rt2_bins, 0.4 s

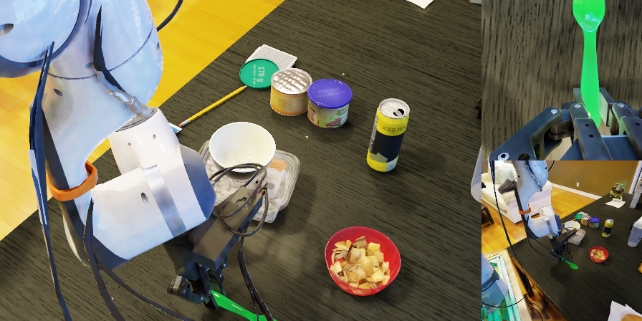R 410 46 19, 9 -33 -94, -94 -34 3, 20. Camera 107 -359 862, 46 52 -73, 75 -66 0

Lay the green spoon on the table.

0 129 128 128 128 128 128 125
